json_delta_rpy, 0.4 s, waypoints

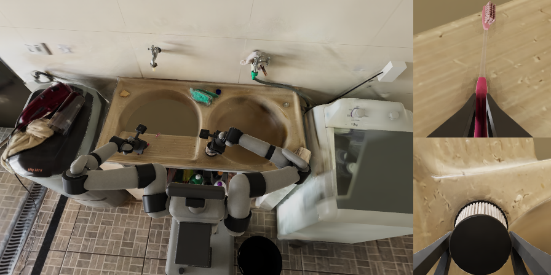R 342 -44 60, 5 38 -92, 98 -18 -2, 56. L 354 327 0, 39 -28 -88, -40 -91 12, 11. Camera -200 -42 1182, 47 3 -88, 6 -100 0

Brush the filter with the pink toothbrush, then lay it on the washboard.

{"right": {"position": {"x": 4.2, "y": 1.5, "z": -4.6}, "rotation": {"roll": 0.2, "pitch": -0.7, "yaw": -0.1}, "grip": 0.96}, "left": {"position": {"x": -6.7, "y": 1.8, "z": -14.2}, "rotation": {"roll": 0.1, "pitch": 0.6, "yaw": -0.2}, "grip": 0.33}}
